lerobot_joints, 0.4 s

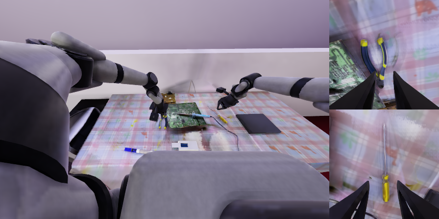R joints -62 56 -66 -79 64 53 -16, 525 -335 88, 23 10 -97, 40 -92 0, 46. L joints -82 28 -94 -78 -44 -50 -37, 450 96 81, -1 0 -100, 24 97 0, 29. Torso joints 260. Base. Camera 60 60 547, 69 1 -72, 1 -100 0
{"right_j1.pos": -61.8, "right_j2.pos": 55.6, "right_j3.pos": -65.8, "right_j4.pos": -78.9, "right_j5.pos": 64.3, "right_j6.pos": 52.7, "right_j7.pos": -16.1, "right_grip.pos": 52, "left_j1.pos": -82.0, "left_j2.pos": 28.1, "left_j3.pos": -93.7, "left_j4.pos": -78.1, "left_j5.pos": -43.8, "left_j6.pos": -50.2, "left_j7.pos": -36.9, "left_grip.pos": 32, "t1.pos": 259.7, "forward.pos": 0.0, "left.pos": 0.0, "turn_left.pos": 0.0}

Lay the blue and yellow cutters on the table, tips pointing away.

{"right_j1.pos": -61.8, "right_j2.pos": 55.6, "right_j3.pos": -65.8, "right_j4.pos": -78.9, "right_j5.pos": 64.3, "right_j6.pos": 52.7, "right_j7.pos": -16.1, "right_grip.pos": 53, "left_j1.pos": -74.9, "left_j2.pos": 25.0, "left_j3.pos": -93.7, "left_j4.pos": -73.9, "left_j5.pos": -50.4, "left_j6.pos": -47.2, "left_j7.pos": -33.8, "left_grip.pos": 33, "t1.pos": 259.7, "forward.pos": 0.0, "left.pos": 0.0, "turn_left.pos": 0.0}
